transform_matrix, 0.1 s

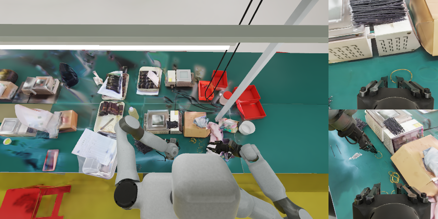R 308 -258 170, 29 58 -76, 89 -46 -1, 32. L 384 -15 11, 50 -8 -86, -17 -99 0, 20. Camera 29 58 1330, 44 0 -90, 1 -100 0
right matrix: 0.359 0.886 0.295 0.308 0.673 -0.464 0.576 -0.258 0.647 -0.008 -0.763 0.170; gripper: 0.032
left matrix: 0.852 -0.167 0.496 0.384 -0.144 -0.986 -0.085 -0.015 0.503 0.001 -0.864 0.011; gripper: 0.020

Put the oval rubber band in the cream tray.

right matrix: 0.359 0.886 0.294 0.308 0.673 -0.464 0.576 -0.259 0.647 -0.009 -0.762 0.170
left matrix: 0.851 -0.175 0.495 0.383 -0.150 -0.985 -0.088 -0.014 0.503 0.001 -0.864 0.009; gripper: 0.009
